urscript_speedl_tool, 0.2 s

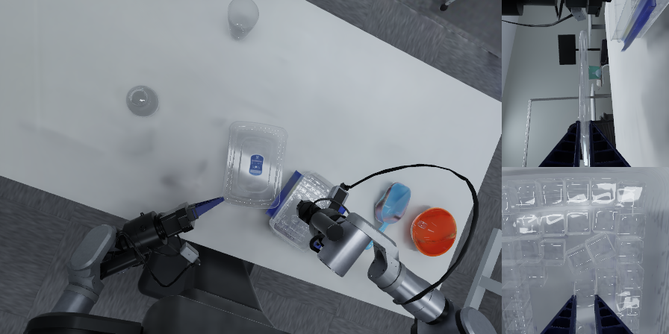R 310 829 -158, 9 99 11, 80 -1 -60, 18. L 43 716 -102, 94 0 34, 0 100 0, 10. Camera 852, 16 99 -3, 99 -16 0

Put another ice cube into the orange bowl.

speedl(in_tool([-0.003, -0.008, -0.001, 0.05, -0.01, 0.00]), a=5) # right
rq_move(255) # right
speedl(in_tool([0.000, 0.000, 0.000, 0.00, 0.00, 0.00]), a=5) # left
rq_move(255) # left
